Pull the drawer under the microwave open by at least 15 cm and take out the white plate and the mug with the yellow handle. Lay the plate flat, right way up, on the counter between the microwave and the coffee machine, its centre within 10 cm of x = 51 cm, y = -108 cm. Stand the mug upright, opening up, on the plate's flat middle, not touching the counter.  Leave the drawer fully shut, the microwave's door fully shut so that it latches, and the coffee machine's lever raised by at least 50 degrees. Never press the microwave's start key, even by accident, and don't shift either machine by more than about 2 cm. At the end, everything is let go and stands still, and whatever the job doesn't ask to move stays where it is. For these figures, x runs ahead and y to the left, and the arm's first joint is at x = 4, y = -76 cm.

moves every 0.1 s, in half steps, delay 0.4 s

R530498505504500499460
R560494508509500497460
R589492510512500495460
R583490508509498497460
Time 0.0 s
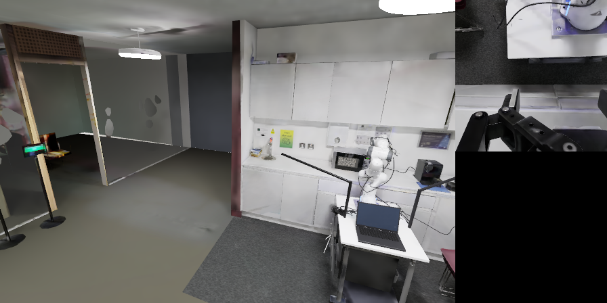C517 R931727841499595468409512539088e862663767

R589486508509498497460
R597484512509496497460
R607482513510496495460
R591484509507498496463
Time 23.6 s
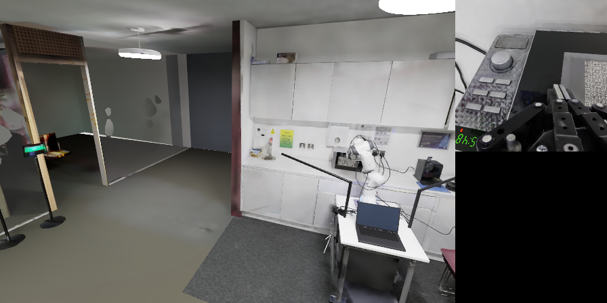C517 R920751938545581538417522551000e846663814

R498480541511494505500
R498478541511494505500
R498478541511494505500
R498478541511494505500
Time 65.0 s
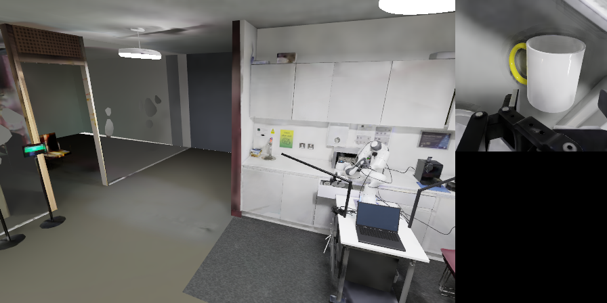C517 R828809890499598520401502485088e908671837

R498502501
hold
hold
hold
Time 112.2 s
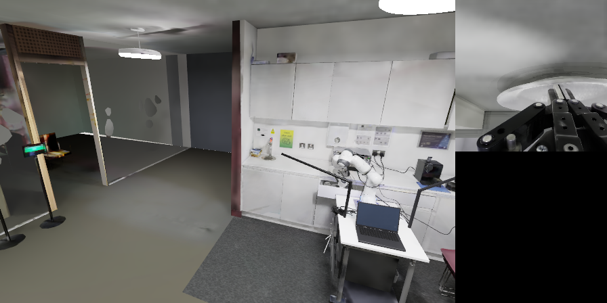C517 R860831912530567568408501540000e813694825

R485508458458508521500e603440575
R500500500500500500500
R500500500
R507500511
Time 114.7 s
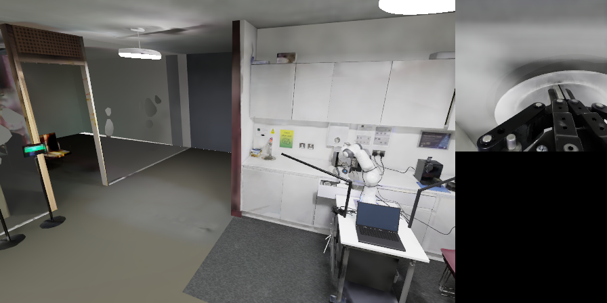C517 R856831903516591538408499540000e839679842

R498510466478502504500
R500510466478502504500
R500510465477502506500
R500512465477504506500
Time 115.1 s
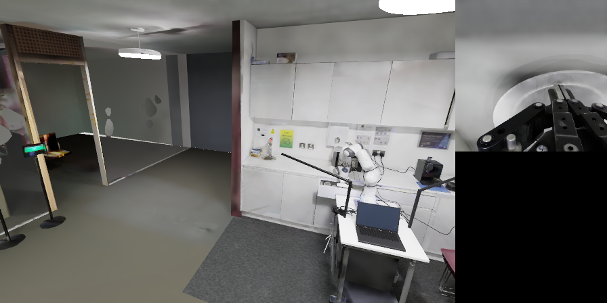C517 R854831900513594532409498541000e842678844

R501512463478506504500
R501512463480506503500
R499512462483506501500
R496512463485508502500
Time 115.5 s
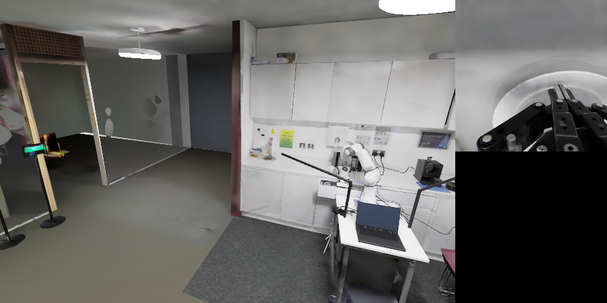C517 R853831896510596525409498542000e846678845

R498512466487508500500
R500514466489510501500
R500514466491512502500
R500512465492512500500
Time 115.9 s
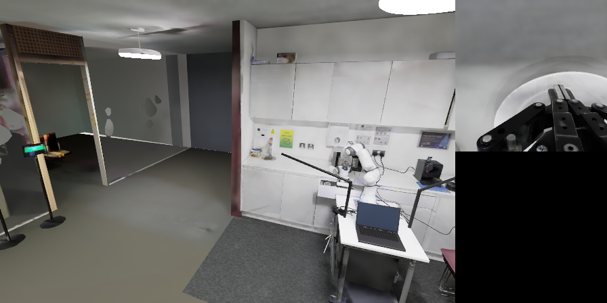C517 R851831892507598518410499543000e848677847

R501512463492512500500
R501510467492512500500
R502512471492510500500
R503512476492510498500
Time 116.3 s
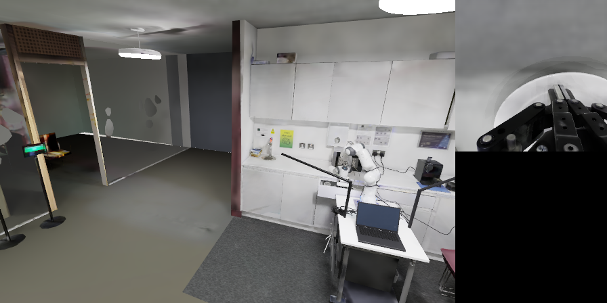C517 R850831890507598516410499543000e848677847

R504512478494510498500
R504512478494510498500
R506512479494510498500
R505512483494508498500
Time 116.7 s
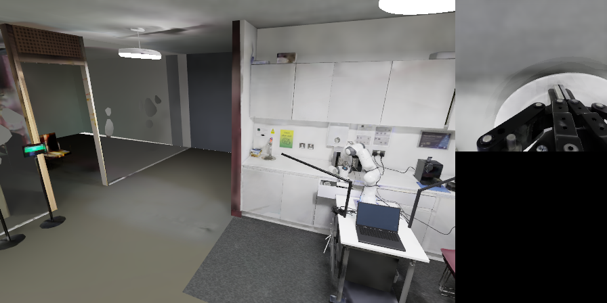C517 R850831889506599516410499544000e848677846

R506510485494506498500
R507510490494504498500
R508510494
R507510496
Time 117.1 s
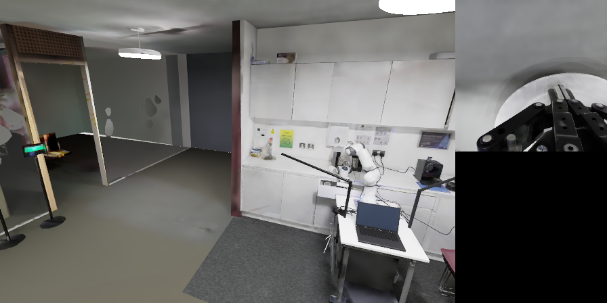C517 R849831887506599515411499546000e848677846

R507510498
R506508500
R506508500
R506508502
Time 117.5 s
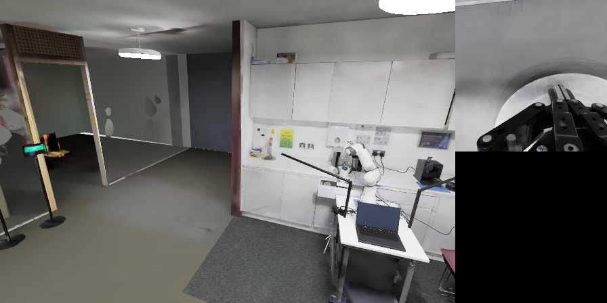C517 R849831886506599513412499547000e848677846

R506508502
R505506504
R505504506
R502502507
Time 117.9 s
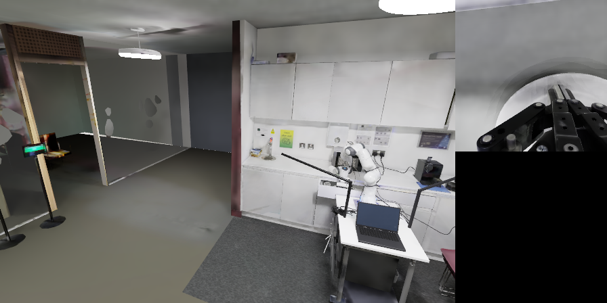C517 R849832886507599513412500548000e847677846

R502502507
R502500509
R502500509
R502500509
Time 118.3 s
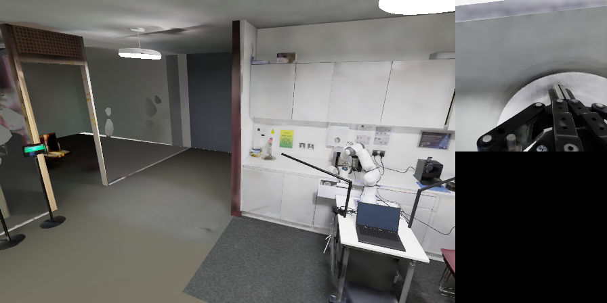C517 R850832885507599512412501548000e847678847

R503492511
R504484514502502499500
R508482521504500499500
R508482528505498497500
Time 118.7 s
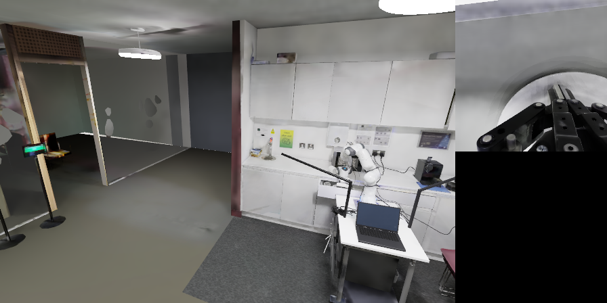C517 R850833885507599511412501548000e847678847

R511490534507494498500
R513496541507492498500
R513502539507490498500
R514506538507490498500
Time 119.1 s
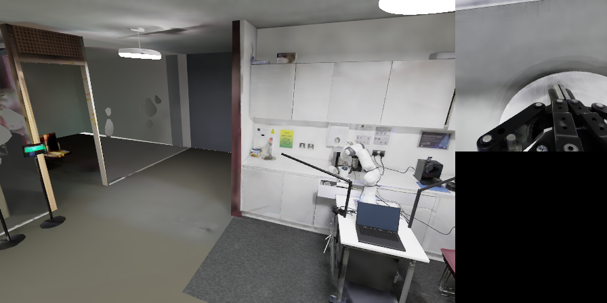C517 R850832885508599511413501548000e847678847

R513508533507490498500
R508508528506492500500
R504506516504492499500
R500504506504494501500
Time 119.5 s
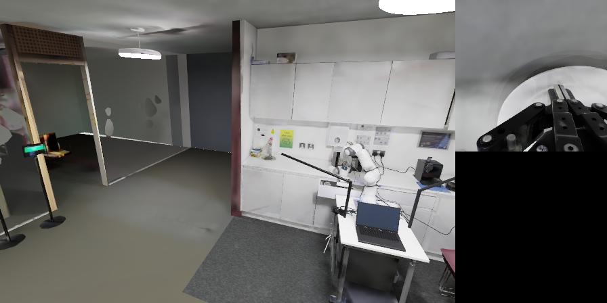C517 R851832888509599512412502548000e846679847

R497504497502496501500
R495504490
R491504483501500502500
R488504476
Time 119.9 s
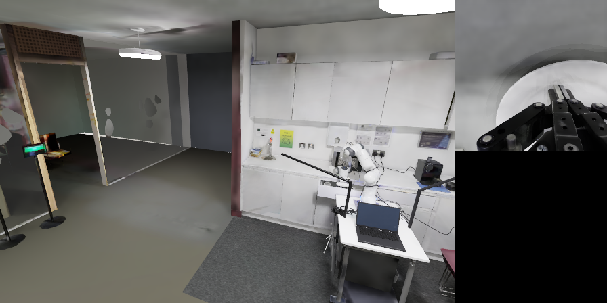C517 R852832890509599513412502548000e846679848

R484504468499502504500
R482504461
R479504458496500505500
R480504456494500505500
R479504458494500507500
R500500500500500500500
R500500500
R503498505
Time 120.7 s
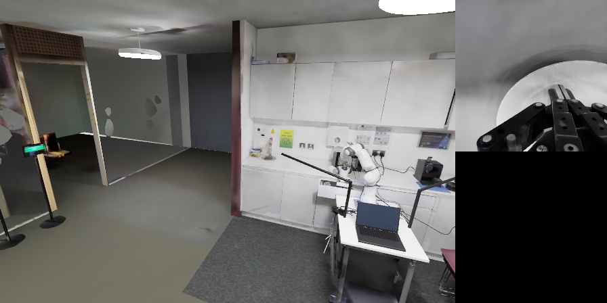C517 R851832887508599512413502549000e847679847

R503498505
R503498505
R502498501
R501498498
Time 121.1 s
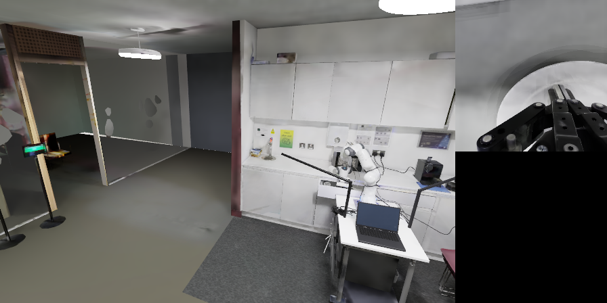C517 R851832886508599511413502549000e847679847

R497498495500500500500
R497498491
R494498486
R491498481498500501500
R490498476
R489500474
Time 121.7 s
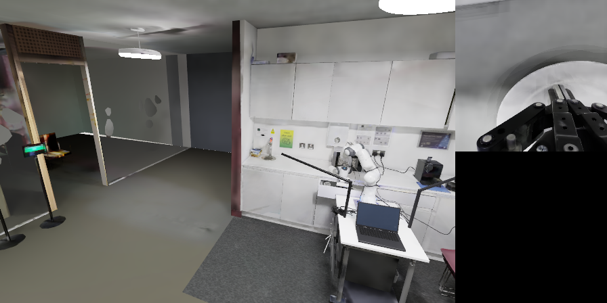C517 R851832886508599511413502549000e846679847

R488500471
R486500469497500503500
R486500469
R486500469
R487500473
